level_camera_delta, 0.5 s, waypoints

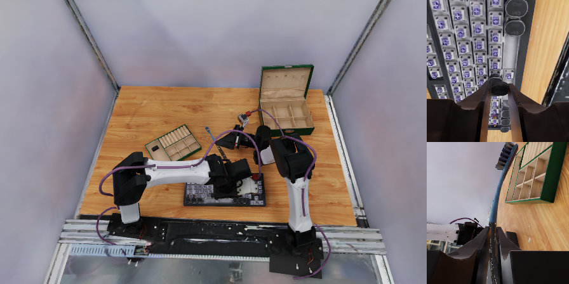R 0 856 510, -97 -3 26, 5 95 31, 9. L 12 883 289, 23 97 2, 1 2 -100, 19. Camera 954, -2 86 51, 100 3 0

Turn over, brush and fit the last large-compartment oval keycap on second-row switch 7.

R500500500500500500491 L506509509505500502481
